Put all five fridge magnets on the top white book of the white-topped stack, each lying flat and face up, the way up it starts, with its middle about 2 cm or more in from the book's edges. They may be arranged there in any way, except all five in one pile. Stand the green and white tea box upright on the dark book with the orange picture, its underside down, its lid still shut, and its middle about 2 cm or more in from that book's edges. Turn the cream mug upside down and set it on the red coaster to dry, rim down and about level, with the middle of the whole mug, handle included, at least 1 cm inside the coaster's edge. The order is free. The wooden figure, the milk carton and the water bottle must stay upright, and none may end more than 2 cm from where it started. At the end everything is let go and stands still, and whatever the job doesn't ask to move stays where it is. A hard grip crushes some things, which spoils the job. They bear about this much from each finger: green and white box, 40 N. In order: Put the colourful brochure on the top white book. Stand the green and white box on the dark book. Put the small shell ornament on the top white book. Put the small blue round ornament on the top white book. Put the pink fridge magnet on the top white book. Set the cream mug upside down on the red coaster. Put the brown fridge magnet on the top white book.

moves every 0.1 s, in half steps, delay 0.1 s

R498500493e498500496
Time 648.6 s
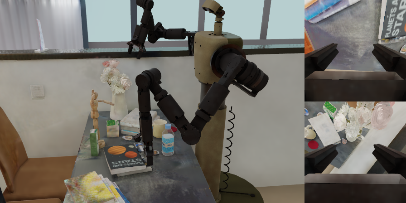C520 R467600726469595497431479569078e499572770 L495665519506600500486501599078e536629508

R490496477498496499500e492496487 L496498505
R478496456495492496500e486494472 L495498504
R467498435494490495500e481494458 L496498502
R460500417493488492500e477490445 L498498503
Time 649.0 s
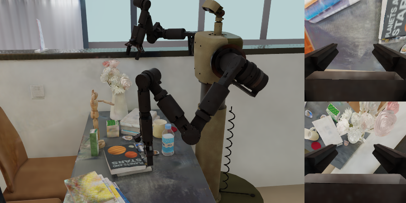C520 R463600718472596493427484567078e497572764 L495665519506600500486501599078e536629508

R454504405494488491500e476486432 L498498503
R452512398498488493500e478484423
R450518394502488494500e480484414
R450526397506488495500e485480408
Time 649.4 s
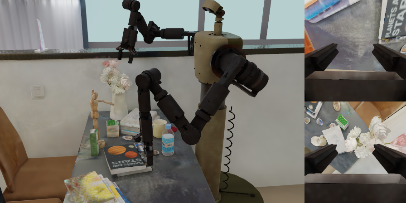C520 R452604696480597489421490560078e493569749 L495665519506600500486501599078e536629508

R450532404510488497500e489480409
R451538415513488500500e496480409
R454540428518488503500e502480411
R460540440521490506500e507478412
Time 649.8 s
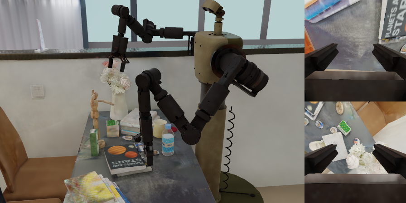C520 R441614678482598497416486552078e491566729 L495665519506600500486501599078e536629508

R462536454521490506500e512480418
R466528469522490507500e516482426
R473522479520492507500e516484436
R475514486517494508500e515486451
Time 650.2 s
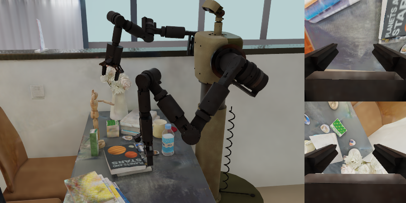C520 R434621671477597511414474543078e493562714 L495665519506600500486501599078e536629508

R482506494514496505500e512488461
R490500497508496503500e509492479
R497494498e502496494
R500494500
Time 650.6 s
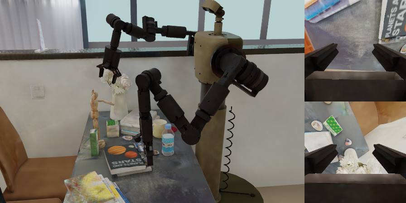C520 R431623670474595517414469540078e495561708 L495665519506600500486501599078e536629508

R500494500
R498494499
R498494499
R500496500
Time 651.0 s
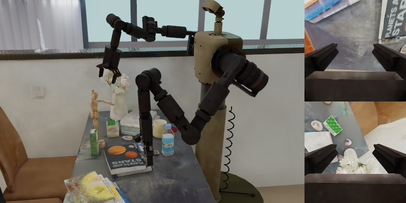C520 R431623670474595517414469539078e495561708 L495665519506600500486501599078e536629508

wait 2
R500508497500498500500e498506499
R500532493499490494500e496522502
R500562490497478488500e491544506
R504588488496470485500e489564512
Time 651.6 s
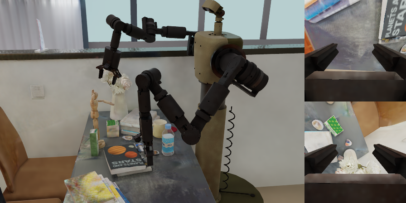C520 R431628669476596514409473531078e495566708 L495665519506600500486501599078e536629508

R507610490495468484500e491578516
R510622490492466481500e494588518
R512624494491464483500e499590517
R516620499491466486500e504588521
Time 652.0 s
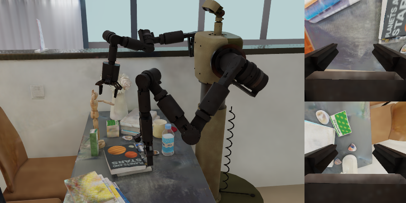C520 R432650666485599505402484509078e493580711 L495665519506600500486501599078e536629508

R518610506494470488500e508580519
R517594508494476491500e511570516
R514572508495484494500e510554513
R508544506495492496500e507532510
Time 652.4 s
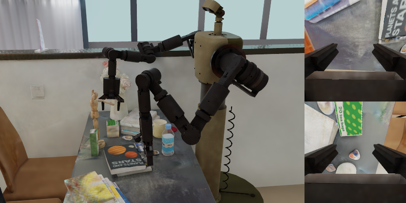C520 R436671667493600497401492488078e495596714 L495665519506600500486501599078e536629508

R505518504e502512504
R502504501
hold
hold
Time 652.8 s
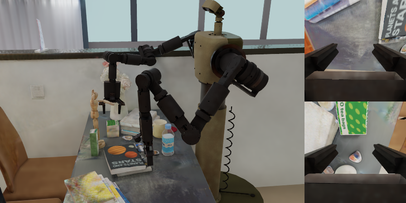C520 R437675668494600496401493485078e495600715 L495665519506600500486501599078e536629508

hold
R498512499500498500483
R500524497500498500483
R500520497500500500487
R500520497500500500485
R498524496500498500486
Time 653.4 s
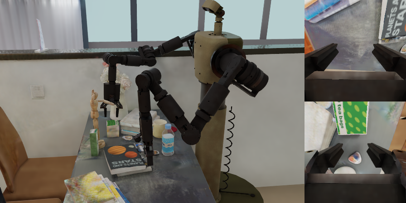C520 R436679667494600495401493485054e496601715 L495665519506600500486501599078e536629508

R498522496500498500489
R498522496500500500485
R500526497500500500486
R500526497500500500484
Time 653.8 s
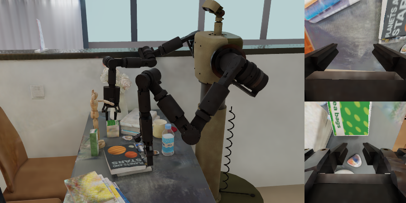C520 R435685667494600495401493484024e497602713 L495665519506600500486501599078e536629508

R500528497
R501516498
R501514496500498500493
R499522492500496500493
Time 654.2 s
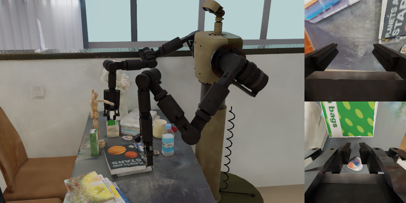C520 R435689666494600495402493484018e497603712 L495665519506600500486501599078e536629508

R499514484499494502495
R498504476498492503500
R498500473496488505500
R498498473495488504500
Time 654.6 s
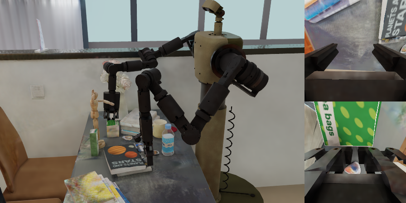C520 R435691662492599493403491478012e498603710 L495665519506600500486501599078e536629508

R497500475495484504500
R494498475495482504500
R496500485496490502500
R498498486496492502500
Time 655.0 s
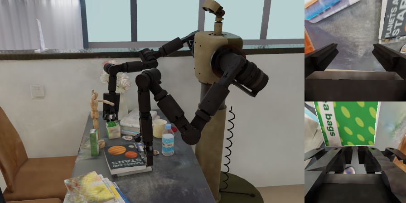C520 R434691657491599489406488468012e498604709 L495665519506600500486501599078e536629508

R498500483495486504500
R498500483495488504500
R499498484496490502500
R500500487496490502500
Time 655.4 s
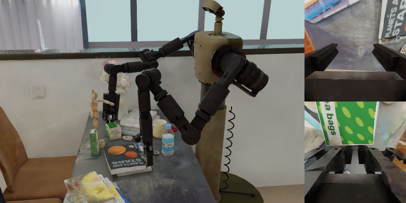C520 R434691653490598485410484459012e499604710 L495665519506600500486501599078e536629508

R498500486496490502500
R500500487496492502500
R500498487496492502500
R500500490499492502500
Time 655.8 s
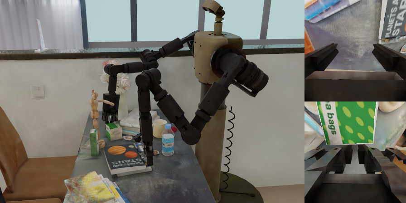C520 R434690650489598481414481453012e499605710 L495665519506600500486501599078e536629508

R499500492499494502500
R499498492497494500500
R500500493497494500500
R500500493497494500500
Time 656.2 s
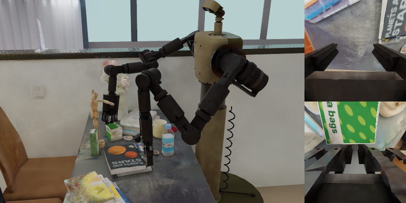C520 R434691649490597479416481450012e499605710 L495665519506600500486501599078e536629508

R501500496
R499500494499498502500
R499500494
R501500496499496502500
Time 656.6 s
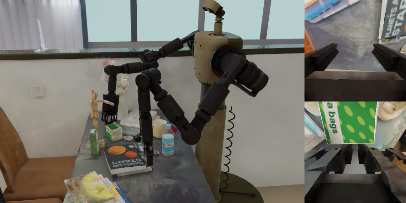C520 R433690648490597478417479448012e499605709 L495665519506600500486501599078e536629508

R501500496
R501500496498496499500
R501500496
R499500494499496502500
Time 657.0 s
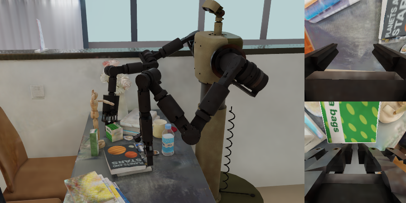C520 R435692648491597477418480446012e499605709 L495665519506600500486501599078e536629508

R499500494
R501500496497496500500
R502498494
R501500496500498500500
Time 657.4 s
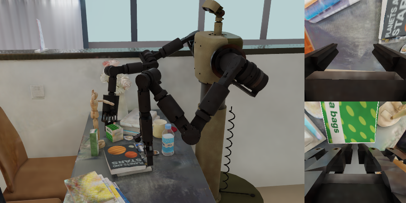C520 R434690645491596475421477444012e499605709 L495665519506600500486501599078e536629508

hold
hold
hold
hold
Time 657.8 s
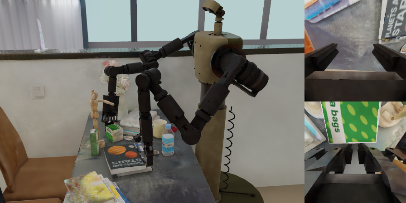C520 R434691646491596475421478443012e499605709 L495665519506600500486501599078e536629508

hold
R494500511
R490500523
R490498523502500501500
R493500525509502502510
R495502529513502502510
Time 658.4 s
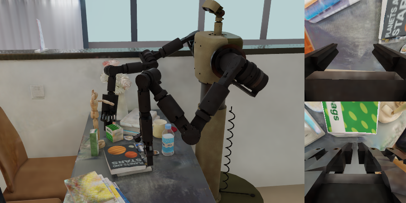C520 R432691650490597477420478443014e498605711 L495665519506600500486501599078e536629508

R494500531512502504508
R497500528512502504500
R498500519509500502500
R498500519509502502510
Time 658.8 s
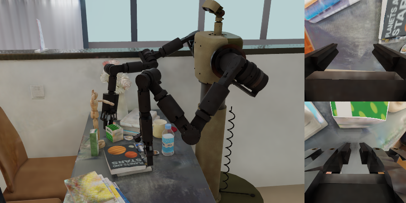C520 R432691655487598485420481442021e498605711 L495665519506600500486501599078e536629508

R498502526510502503510
R498502529512502504508
R498500529512502504500
R497502523510502503500
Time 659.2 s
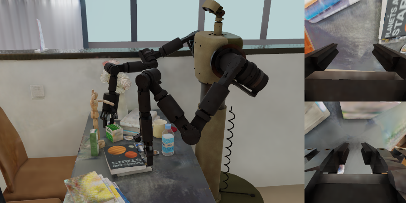C520 R431691661485599494420484442030e498604711 L495665519506600500486501599078e536629508

R497502523510502503513
R499500527513502502513
R500500530515502504510
R498500529515502504500
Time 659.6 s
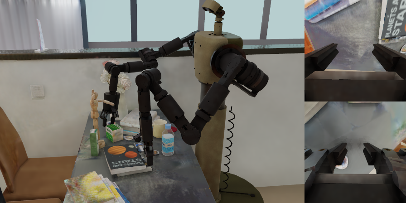C520 R431691667482598504419488443041e498604711 L495665519506600500486501599078e536629508

R499502517509502502500
R501500516510502503515
R501500526514502505515
R502502527514502505511
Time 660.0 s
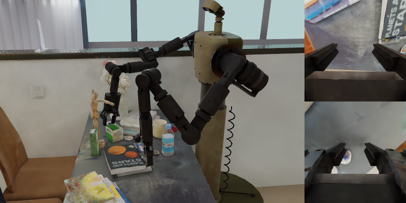C520 R431691671480597512418490443053e499604709 L495665519506600500486501599078e536629508

R502504527513502502500
R500500523513502502515
R501500518510502503515
R502500517510502503512
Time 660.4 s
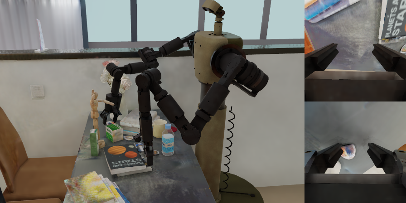C520 R431692677478595522418494444066e499604708 L495665519506600500486501599078e536629508

R501502518510502503500
R501500516509500502500
R500500513506500502500
R501500508504502501500
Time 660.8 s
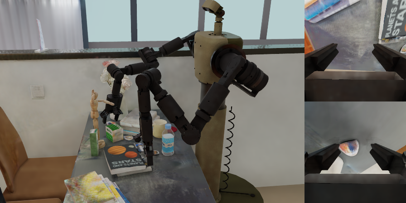C520 R431692680476593528417496444069e500603706 L495665519506600500486501599078e536629508

R500502510504502501509
R498500509506500502509
R501500508506500502507
R501500508
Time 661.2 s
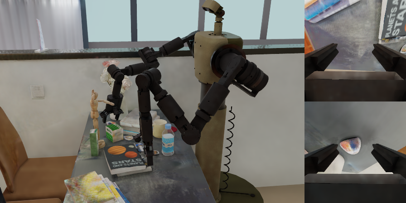C520 R431692682476592532417497445076e500603705 L495665519506600500486501599078e536629508

R501502508504502501500
R501502506
R501500506
R501500506503500500500
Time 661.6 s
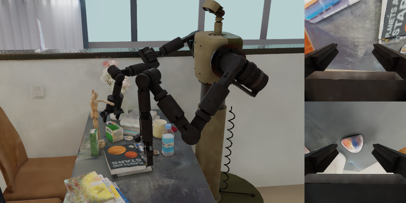C520 R431692683475591534417498445076e500603705 L495665519506600500486501599078e536629508

R499500504504500501500
R500498503
R501500506502500501500
R498502506
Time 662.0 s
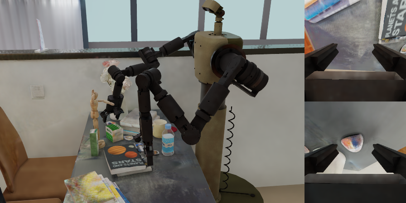C520 R431692684475590535417498445076e500603704 L495665519506600500486501599078e536629508

R501500506504500501500
R501500506
R499500504
R500500503502502501500
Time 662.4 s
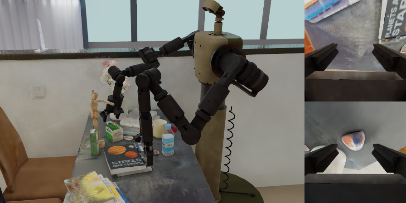C520 R431692686474589538416499445076e500603704 L495665519506600500486501599078e536629508

R501502506
R501500506503500500500
hold
hold
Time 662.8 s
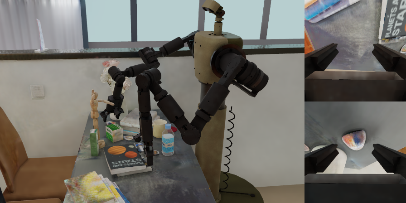C520 R432693687475588540416500446076e501603704 L495665519506600500486501599078e536629508

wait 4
R500502500
R500504497500498500500
R498504499
R500506500500496500500
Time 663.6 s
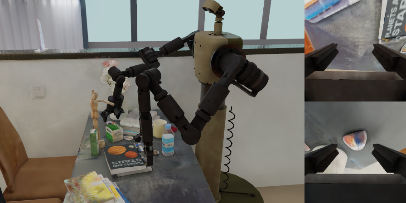C520 R432693687475588539416500446076e501603703 L495665519506600500486501599078e536629508

R502506501
R503506500
R500506500500498500500
R500506500
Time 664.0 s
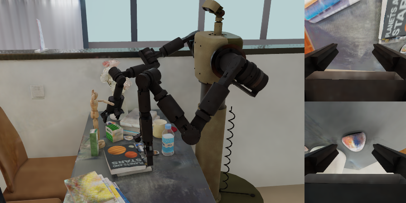C520 R432694686474588538418500443076e501604704 L495665519506600500486501599078e536629508

R500506500500496500500
R500504500
R500504503
R499504502500498500500
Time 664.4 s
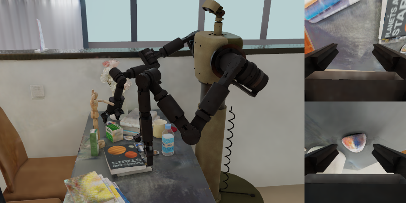C520 R432694686473588538419500442076e501605705 L495665519506600500486501599078e536629508

R500506500
R502506501
R502506501
R500506500
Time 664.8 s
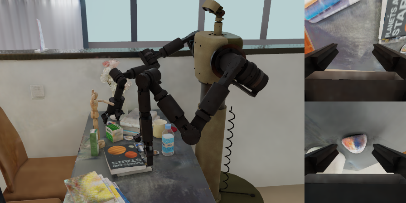C520 R432695686472588538419500441076e501606706 L495665519506600500486501599078e536629508

R500504500
R500504500
R500506500
R500506500500498500500
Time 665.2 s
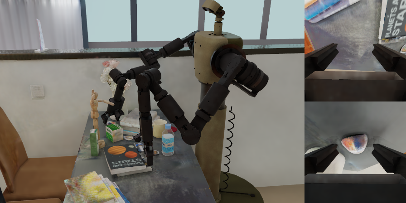C520 R431696687472588538419500441076e501606706 L495665519506600500486501599078e536629508

R500504500
R500504500
R500506500
R500504500
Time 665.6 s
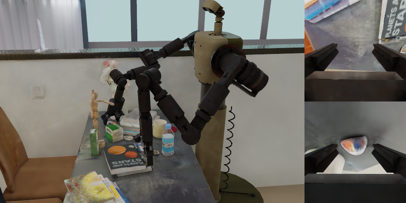C520 R431697687472588537420500440076e501607706 L495665519506600500486501599078e536629508

R500504500
R500506500
R500504500
R502504501
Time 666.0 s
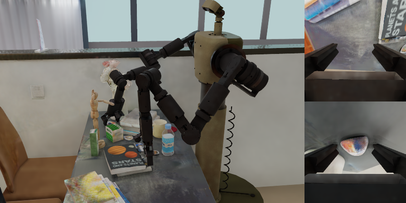C520 R431698687472588538420500440076e502607705 L495665519506600500486501599078e536629508

R500506500
R500506500
R500504500
R500506500
